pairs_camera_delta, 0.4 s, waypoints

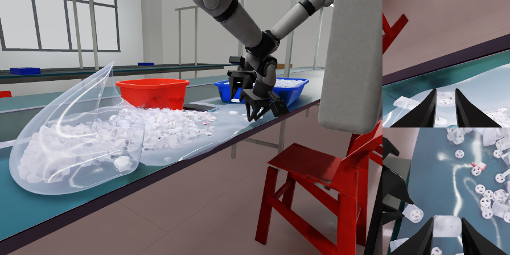R 156 -103 888, -33 89 -30, -86 -15 49, 30. L 202 -33 846, -15 80 58, -91 12 -41, 21. Camera 213, 0 -96 -27

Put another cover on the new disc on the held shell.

R: position x=+17 y=-2 z=-11 rotation rx=+0.2 ry=-36.3 rz=-10.6 grip=-7 | L: position x=+0 y=+0 z=+0 rotation rx=-0.7 ry=-0.3 rz=-0.3 grip=-7
